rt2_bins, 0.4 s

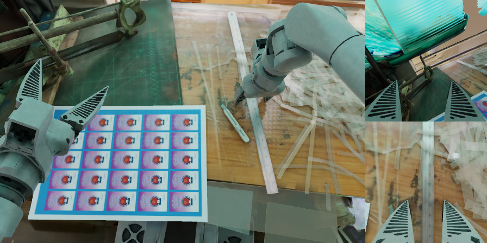R 622 -173 16, 15 5 -99, 23 -97 -1, 80. L 471 221 323, 94 0 -34, -14 -91 -38, 119. Camera 206 -48 802, 38 8 -92, 12 -99 -4

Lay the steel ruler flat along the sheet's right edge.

0 128 127 128 129 127 128 213 128 128 128 128 128 128 2
